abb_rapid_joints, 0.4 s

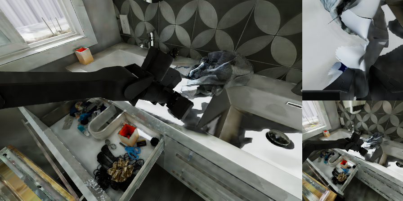R joints -16 149 125 -18 1 0, 645 -190 44, 71 -22 -67, -28 -96 1, 10. Camera 347 -319 361, 54 45 -71, 59 -80 -6
MoveAbsJ [-16.3,149.1,125.4,-18.5,0.5,-0.3], vmax, fine, tool0;
g_MoveTo 9.6;

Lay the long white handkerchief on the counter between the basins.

MoveAbsJ [-16.3,149.0,125.2,-18.3,0.5,-0.3], vmax, fine, tool0;
g_MoveTo 50.0;
